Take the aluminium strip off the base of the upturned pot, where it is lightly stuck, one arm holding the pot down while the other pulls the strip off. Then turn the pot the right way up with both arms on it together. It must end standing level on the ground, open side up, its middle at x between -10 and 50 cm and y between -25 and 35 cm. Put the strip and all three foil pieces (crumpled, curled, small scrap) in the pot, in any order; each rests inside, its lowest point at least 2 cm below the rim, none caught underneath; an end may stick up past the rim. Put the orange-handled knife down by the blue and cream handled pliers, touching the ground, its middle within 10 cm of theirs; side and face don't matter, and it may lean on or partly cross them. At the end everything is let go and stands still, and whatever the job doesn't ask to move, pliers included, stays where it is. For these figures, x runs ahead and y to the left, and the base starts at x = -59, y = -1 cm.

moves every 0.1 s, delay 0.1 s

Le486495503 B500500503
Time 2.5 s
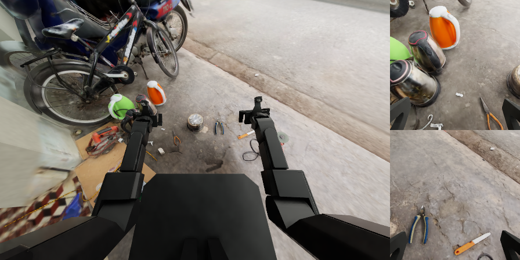C561 R576625352511553584599484497100e580604234 L433628350488553584599516503098e428603232

R499498501 Le472490506
R499497501 L501501499499503503500e462485509
R499498501 L496500499499502503500e462483511
R500498501 L498498501499502503500e464481514
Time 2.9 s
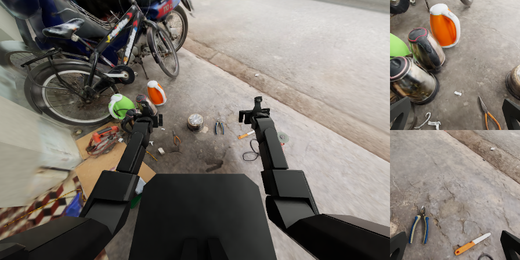C561 R576625352511553584599484497100e580604234 L433629348488554583599514505098e421600234

L499497503500502503500e467480517
L500498502e465477520
L498502498e464474520
L498502497e465472522
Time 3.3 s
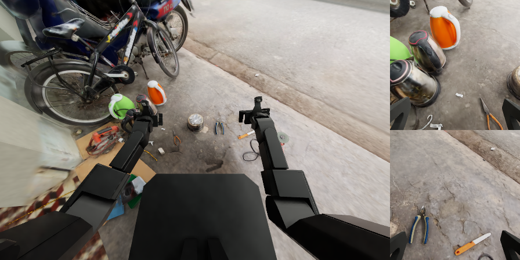C561 R576625352511553584599484497100e580604234 L433628350488553584599516504098e410594239

L498501497e468471525
L497501497e470469527
L496504496e472468528
L494504496e475467529
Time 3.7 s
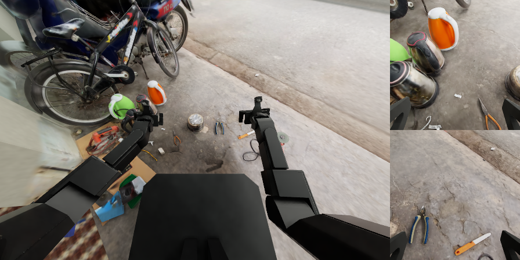C561 R576625352511553584599484497100e580604234 L434628350489553584599516503098e400585248

L494504496e478466531
L493503496e480465532
L493504496e483464533
L492504495
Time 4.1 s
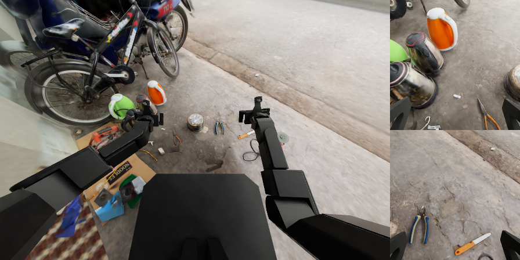C561 R576625352511553584599484497100e580604234 L435628350490553584599515502098e395577257

L492503495
L492504495
L494506495
L495501499
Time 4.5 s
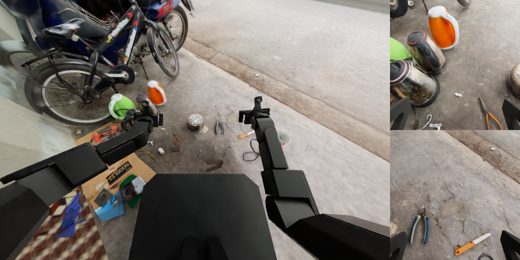C561 R576625352511553584599484497100e580604234 L434629349489554584599517503098e393573260

L497499501
hold
L500502498
hold
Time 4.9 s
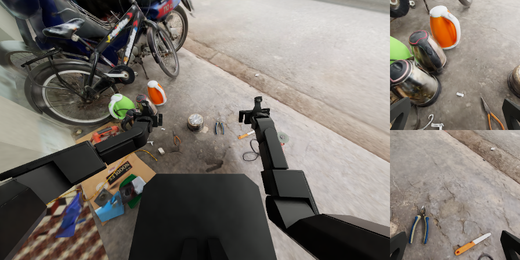C561 R576625352511553584599484497100e580604234 L433629349488554584598517503098e393572261

hold
hold
hold
Re514495502
Re527490505
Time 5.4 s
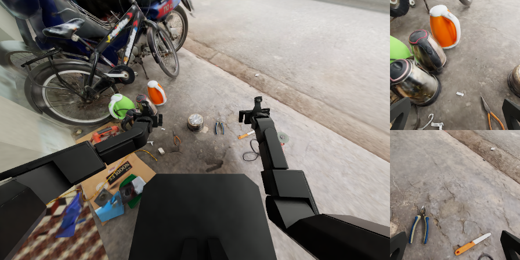C561 R577625352511553584599485496100e581603234 L433629349488554584599517503098e393572261

R499500500499498498500e537485508
R502500500e537483510
R497499501e536481513
R498500500e537478516
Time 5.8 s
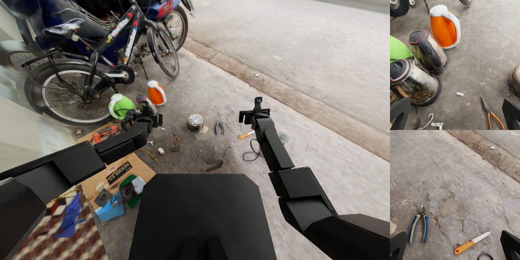C561 R576625352511553584599484498100e592598237 L433629349488554584599517503098e393572261

R502501498e539475517
R503502497e538473519
R502502497e536472521
R502503497e533470523
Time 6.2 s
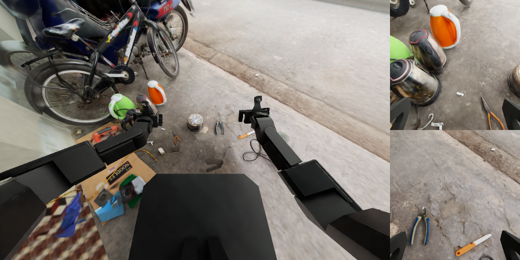C561 R576624352510552585599484498100e602592242 L433629349488554584599517503098e393572261

R503504496e532468525
R505504496e529467527
R505504496e526466528
R506504496e523465529
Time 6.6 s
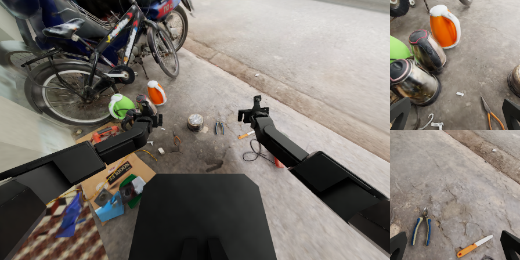C561 R575624353510552585599485498100e611582251 L433629349488554584599517503098e393572261

R506504496e520464530
R508504496e518464531
R508504496e515463532
R508503496e511465530
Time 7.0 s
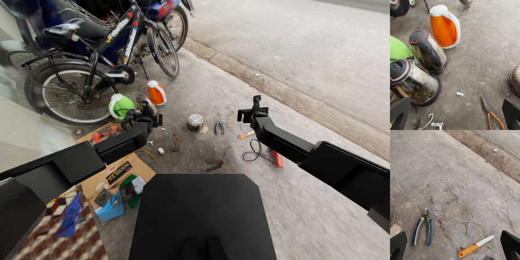C561 R574624353509552585599485499100e616574259 L433629349488554584599517503098e393572261

R508503496
R509504495
R508504496
R506504496
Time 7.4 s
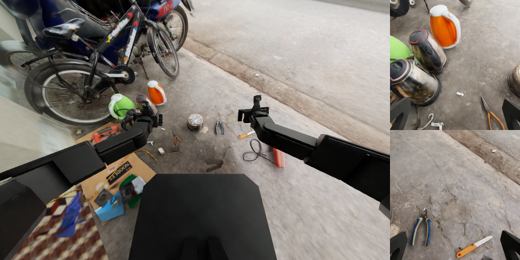C561 R575625352510553584599484498100e618568265 L433629349488554584599517503098e393572261

R504499500
R501498501
hold
R501502499
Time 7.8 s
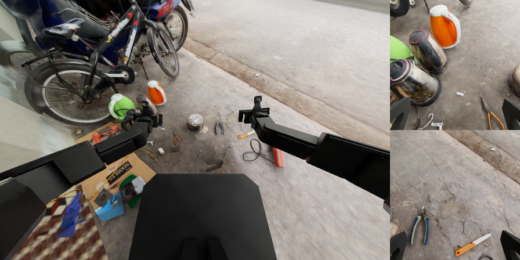C561 R576625352511553584599484498100e618567266 L433629349488554584599517503098e393572262

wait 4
B505499500
B509499500
B514498500
B518497500
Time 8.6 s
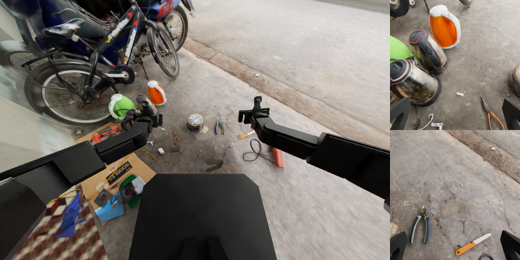C561 R576625353511553584599484498100e618566267 L433629350488554584599517503098e393572263

B520497500
B521497500
B521497500
B521497500
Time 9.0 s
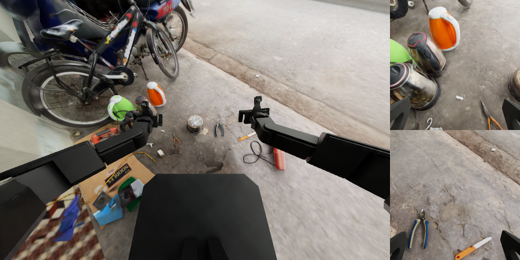C561 R579625352511553584599484497100e620566266 L436629351488554584599517503098e395572263

B521497500
B521496500
B520496500
B520496500
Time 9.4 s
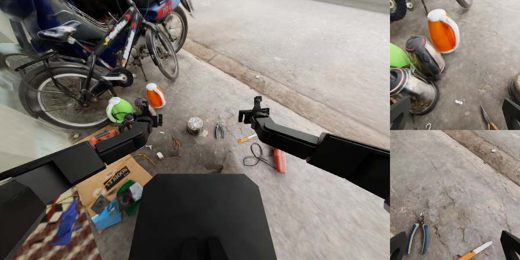C560 R575625353510553584599484498100e618567267 L433629349487554583598517504098e393572261

B520497500
B520497500
B521497500
B521497500
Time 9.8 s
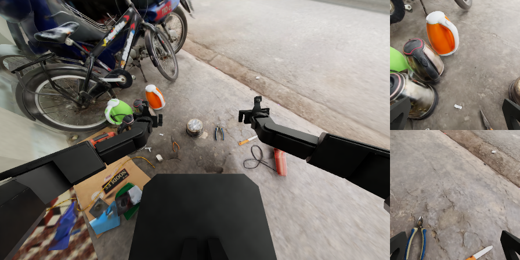C561 R577628348511553584599484497100e619569262 L434632345488554584599517503098e393575258

B521497500
B521497500
B520496500
B520496500
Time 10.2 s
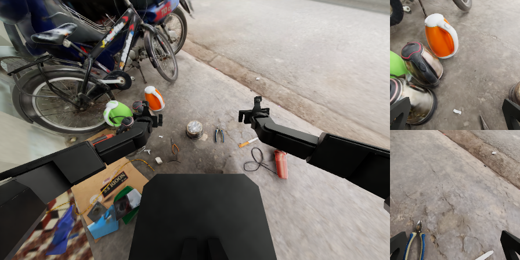C561 R579626349511553584599484497100e621568263 L436630348488554584599517503098e395573260

B520496500
B520497500
B521497500
B521497500
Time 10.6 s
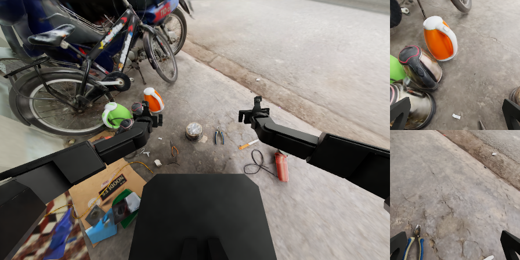C561 R577627350512553584599484497100e619569264 L434631348489554584599517503098e393574261

B521497500
B521496500
B521496500
B520496500
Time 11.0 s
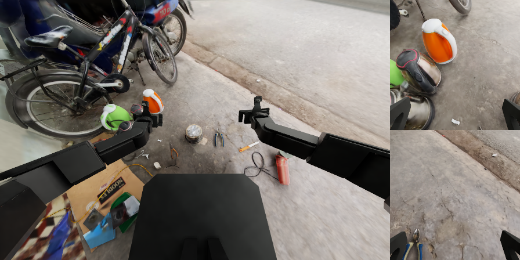C560 R578626354511553584599484497100e620568268 L435630351488554584599517503098e394573264

B520497500
B520497500
B520497500
B521497500
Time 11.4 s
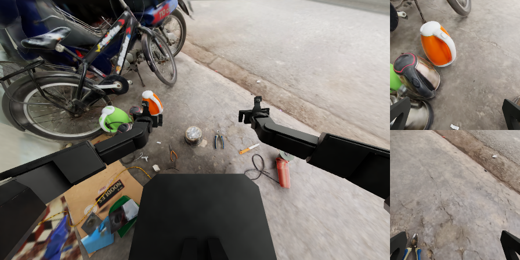C560 R577626352511553584599484498100e619568266 L434630349488554584599517503098e394573262

B521497500
B521497500
B521496500
B520496500
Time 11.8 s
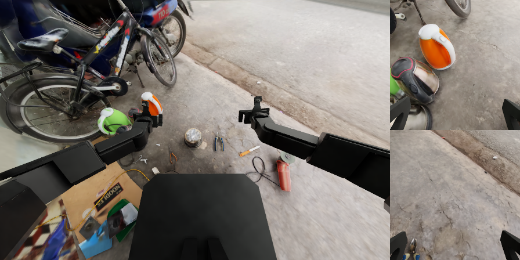C560 R577624355511553584599484497100e619566269 L434628352488554584599517503098e394571265

B520496500
B520497500
B520497500
B521497500
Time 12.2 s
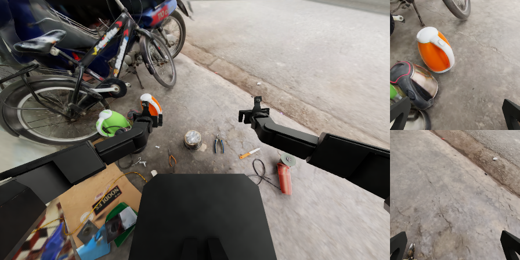C560 R577625352511553584599484498100e619567266 L434629349488554584598517504098e394572261

B521497500
B521496500
B521496500
B520496500
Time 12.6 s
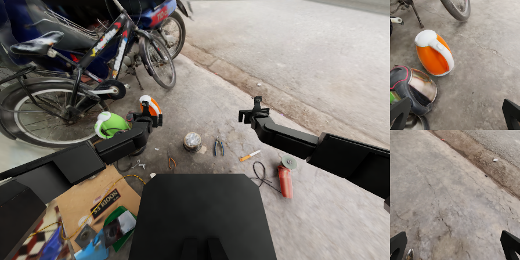C561 R577625353511553584599484498100e619567267 L434629350488554584599517503098e394572262

B520497500
B520497500
B520497500
B521497500
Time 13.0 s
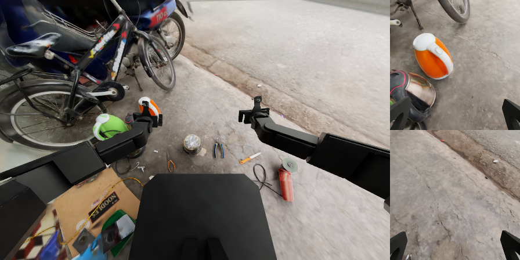C561 R577627354511553584599484497100e619568267 L434630352488554584599517503098e393574264

B516497500
B511498500
B506499500
hold
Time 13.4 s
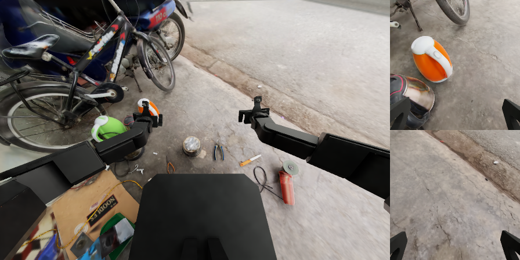C561 R577625348511553584599484498100e619567262 L434629345488554584599517503098e394572258

hold
hold
R494510501496500501494 L503503498498500499500
R488520502492500502494 L507506497497501499500
R482529505490500502484 L511509495496502500500
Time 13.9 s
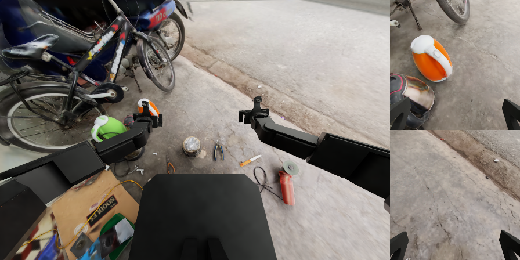C561 R576628353510557581599484498093e617567269 L433629349487555582599517504098e394571261

R474533506488499503488 L514511494495502500500
R475534506488500503493 L514511494495501499500
R480532507489500503487 L517512495495502499494
R481533506488500503487 L522513494494502498494
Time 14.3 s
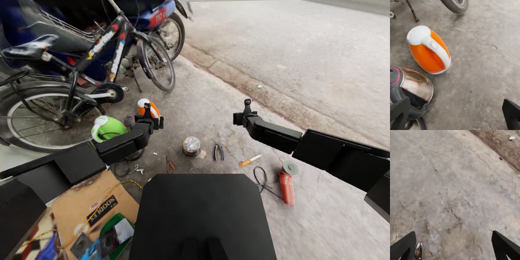C561 R567640354506570571599490502075e610570274 L435633346488561578598517502097e395572262

R482534506488501502493 L524515493493502498500
R480533507488501502488 L524515493493502498495
R478534506488500502488 L522516493493502499495
R480533506488500502493 L520516493493502499500
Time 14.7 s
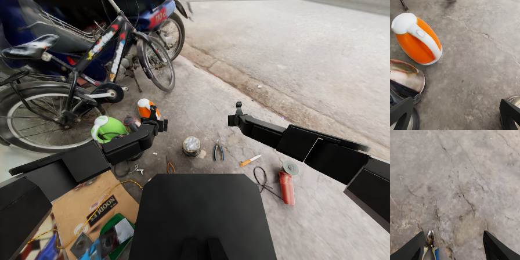C561 R560653356503582557600494503053e600573280 L442638343491568572599516498089e397573264

R482534505487501502488 L520517492493502499495
R483534506487501501487 L520517492493502499495
R483534507488501501492 L521517492493502499500
R483534506488502501488 L521516493493502499495
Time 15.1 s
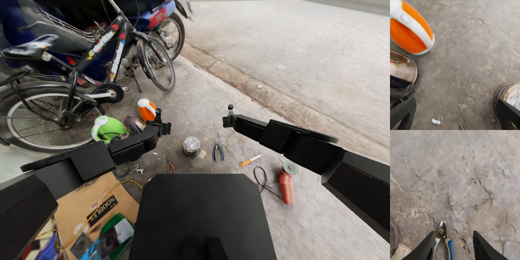C561 R551666357498591542600500505040e585575287 L447644339493575566599515494086e400575266

R485534505487502501488 L521516493493502499495
R487534505487502500493 L521516493493502499500
R490517505487503499487 L521500492493502498495
R499510501490503498487e453493516 L515497496496501499495
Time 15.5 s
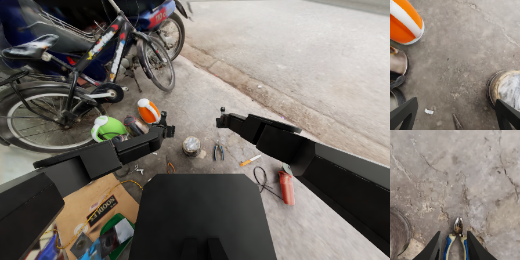C561 R543676357496597523600504504022e566574294 L452649335492583555599514492081e403576268

R502509506499501499493e473500508 L515498504502503498500
R508516497498504497500 L505511500
R503516494 L501514498
R500518496 L502515497
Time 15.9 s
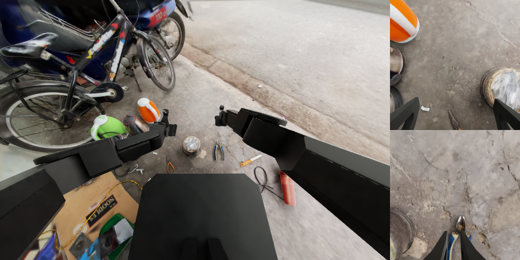C561 R545676358496597524600504501014e558573295 L457647335497582557599512489078e404577269

R499514496 L503515497
R492506496495500501500e481501505 L508501495497501500500
R492504498495499501500e481500506 L508498495497501500500
R499502504499495495500 L510496501
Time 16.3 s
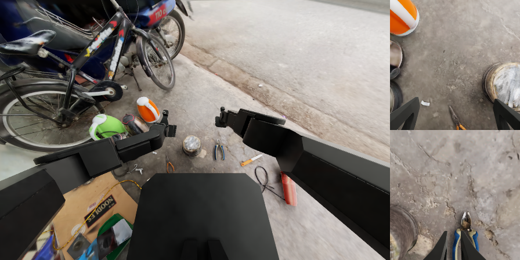C561 R543681356494598518600506498014e555576297 L455650334495584554599512489078e402580270

R495503507 L503503503
R495510501 L498510499
R495512499 L498511499
R495512498 L499511499
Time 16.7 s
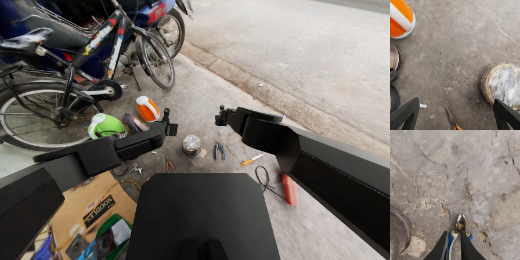C561 R541675357496598519600504502014e551571297 L455644333497584555599511489078e401576269

R495512499 L500511500
R488503500495500501500 L505497496497501500500
R487502500495500501500 L505494496
R488502507 L506495503
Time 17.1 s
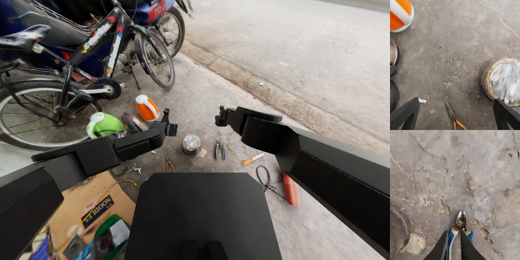C561 R542676357496599513600504501014e552572298 L458643332497586552599511488078e402577270

R493507503 L502507502
R497511499 L500512499
R497511499e505513499 L499512498
R497513499e505513499 L499514498
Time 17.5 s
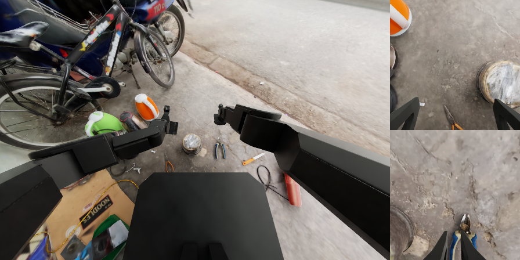C561 R544672362496599514600504501014e555568303 L462639337497585553599511488078e405572275

R488504500496499503493 L506501494497500500495
R492502500495499502493 L506498494497501500495
R495502506 L508495501
R498505506 L501504502
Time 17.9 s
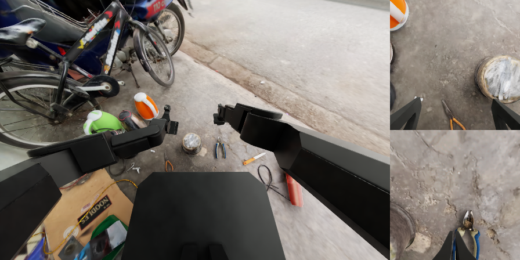C560 R542672360495599509600505500003e554569302 L463637336498587550599510486075e404573277

R498509501 L499510500
R498511500 L500512499
R498511500 L499512499
R498511500 L500512500
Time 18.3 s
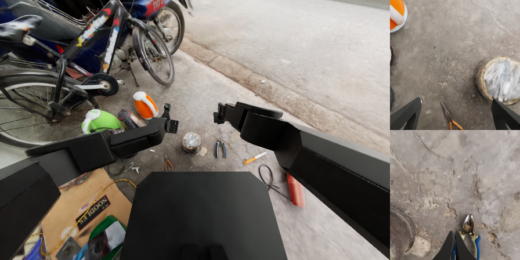C561 R538670359494599510600506502003e552567300 L459635332497586550599510488075e401571272

R498510500 L500510500
R491502500496500502500 L506497495496501500500
R491499501495500502500 L506494495497501500500
R491498507 L507492503
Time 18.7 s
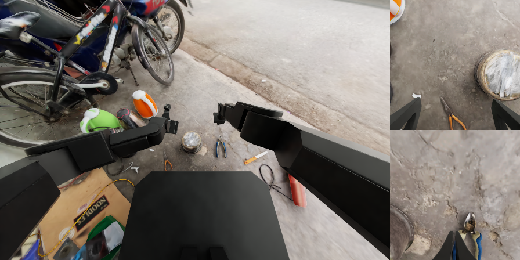C560 R537667357493600505600507501003e550565300 L460630330498588547599509487075e400568274

R493503505 L502504501
R495509500 L499510499
R496511499 L499511499
R496511499 L499512499
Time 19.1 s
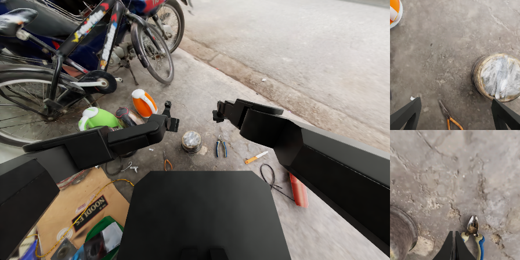C561 R534666358493600506600507501003e548564300 L459629331499588548599509486075e398568275

R496513499 L499513499
R493506500497500501500 L502504497498500501500
R493506500 L502504497
R494507504 L504504502
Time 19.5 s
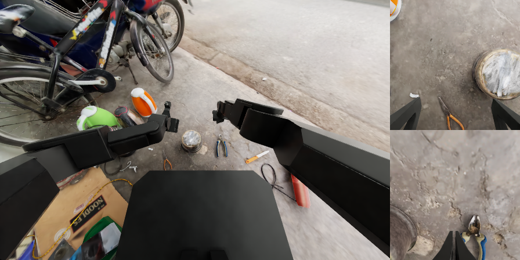C561 R537664360492600502600508501003e551563303 L462627332498589545599509487075e401566278

R497510503 L501511501
R497508501499501500496 L508513494496501500495
R496508501 L508513494496501500495
R496508502e503512500 L508510499
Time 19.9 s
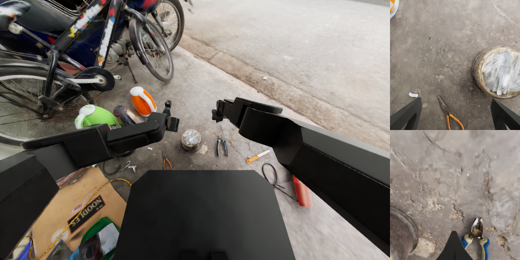C560 R534662361492600502600508501000e550561304 L461626330496590543599510487071e401564278

R495506502499500501500e500510501 L515510496496502498500
R497508501 L514511495496502498500
R500507503 L514508499
R500506500503500502500 L519514495496502498500
